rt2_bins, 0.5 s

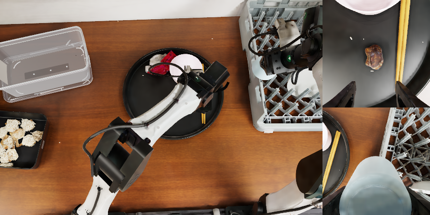R 420 -298 222, 43 8 -90, 18 -98 0, 64. L 356 -70 84, 28 -4 -96, -4 -100 3, 47. Camera 28 47 893, 37 -2 -93, -5 -100 0

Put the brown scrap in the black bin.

0 128 128 128 128 128 128 96 128 128 128 130 129 128 126
